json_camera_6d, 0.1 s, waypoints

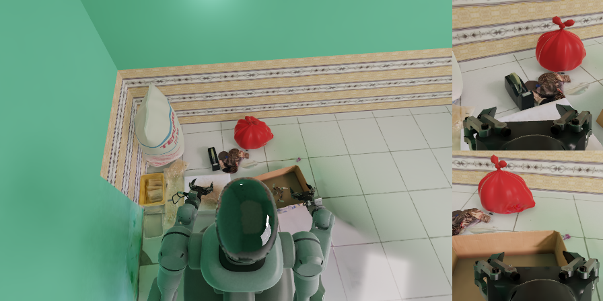R 421 207 1450, -16 -43 89, 97 -21 7, 97. L -129 177 1460, 20 -45 87, 97 19 -12, 97. Camera 1624, -1 -47 -89
{"right": {"position": [0.421, 0.207, 1.450], "rotation": [-0.157, -0.878, -0.451, 0.974, -0.212, 0.075], "gripper": 0.097}, "left": {"position": [-0.129, 0.177, 1.460], "rotation": [0.109, -0.875, -0.472, 0.975, 0.187, -0.122], "gripper": 0.097}}

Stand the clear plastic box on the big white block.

{"right": {"position": [0.427, 0.207, 1.454], "rotation": [-0.157, -0.878, -0.451, 0.974, -0.212, 0.075], "gripper": 0.058}, "left": {"position": [-0.138, 0.186, 1.458], "rotation": [0.109, -0.875, -0.472, 0.975, 0.187, -0.122], "gripper": 0.057}}
